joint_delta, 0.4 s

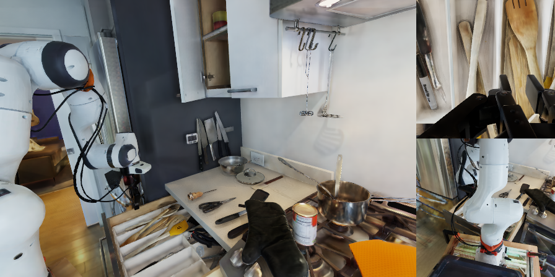R joints 13 17 15 -137 -6 153 52, 427 241 67, -5 1 -100, 34 94 -1, 23. Camera -3 -570 566, 75 61 -24, 61 -79 -9

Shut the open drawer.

R560451517407479559601499
